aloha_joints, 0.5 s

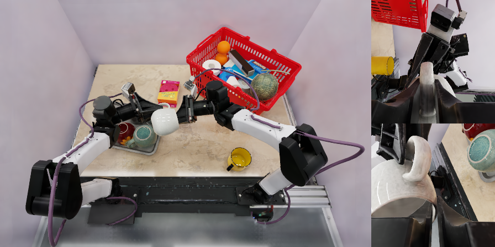R joints 36 92 60 12 -51 50, 242 60 240, 1 97 -23, 39 -22 -89, 7. L joints -7 71 32 40 58 -92, 276 108 271, 42 -91 -2, 4 0 100, 18. Camera -108 11 855, 48 0 -88, 0 -100 0
[-0.116, 1.243, 0.552, 0.690, 1.004, -1.601, 0.20, 0.636, 1.599, 1.045, 0.203, -0.886, 0.877, 0.09]

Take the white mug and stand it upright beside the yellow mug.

[-0.103, 1.242, 0.551, 0.689, 1.016, -1.601, 0.42, 0.628, 1.595, 1.037, 0.202, -0.894, 0.880, 0.00]
